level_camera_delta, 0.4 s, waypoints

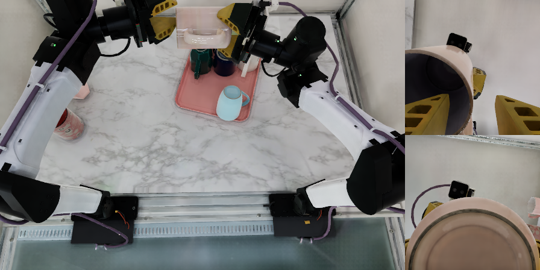R 37 449 404, -94 -12 33, -6 98 17, 85. L -59 402 401, 93 9 35, 5 -99 14, 37. Camera 810, 0 95 32, 100 0 0

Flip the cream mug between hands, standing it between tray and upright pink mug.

R499503501499501499459 L528506507498499500501
